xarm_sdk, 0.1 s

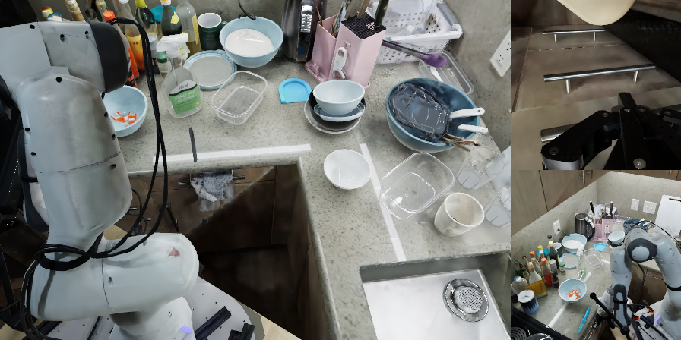R 177 397 -86, 2 31 -95, -60 76 24, 0. Camera -38 -272 880, 47 27 -84, 49 -87 0
arm.set_servo_cartesian([177.1, 396.6, -85.6, 166.0, 11.5, -144.8])
arm.set_gripper_position(3)

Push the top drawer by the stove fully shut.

arm.set_servo_cartesian([186.9, 401.9, -77.7, 166.1, 13.2, -145.2])
arm.set_gripper_position(0)
